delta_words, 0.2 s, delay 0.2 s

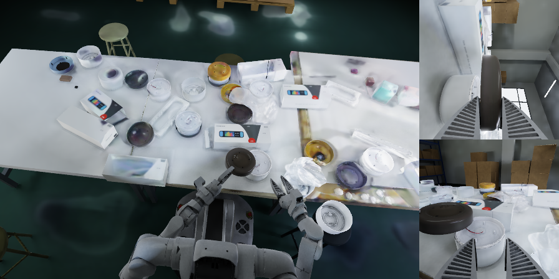R 386 1245 526, -26 34 90, 96 1 28, 51. L 146 1264 586, 68 7 73, 4 -100 5, 36. Camera 1411, 2 85 53, 100 -2 0

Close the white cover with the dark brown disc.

R right 0 tipaway 0 open 1 L right 60 away 21 cw 4 tipleft 1 close 11
